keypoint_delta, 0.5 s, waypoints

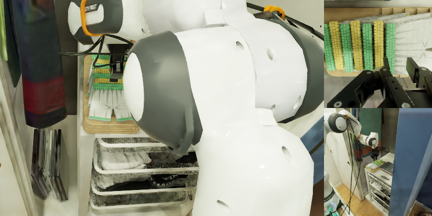R 24 768 635, -1 100 -2, 10 -1 -99, 33. Camera 885, 17 81 57, 98 -20 0

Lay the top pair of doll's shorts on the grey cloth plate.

R500509513501499508504500500
